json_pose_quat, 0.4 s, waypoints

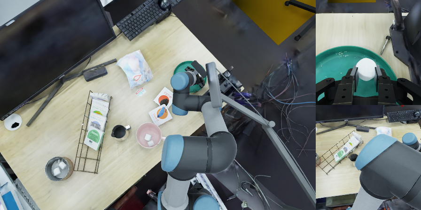R 423 -488 61, -9 -58 -81, -99 15 0, 23. Camera 284 3 1372, 14 -17 -98, -74 -67 1
{"arm": {"position": [0.423, -0.488, 0.061], "rotation": [0.231, 0.620, -0.723, 0.200], "gripper": 0.023}}

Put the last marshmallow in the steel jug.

{"arm": {"position": [0.429, -0.413, 0.081], "rotation": [0.181, 0.575, -0.764, 0.232]}}
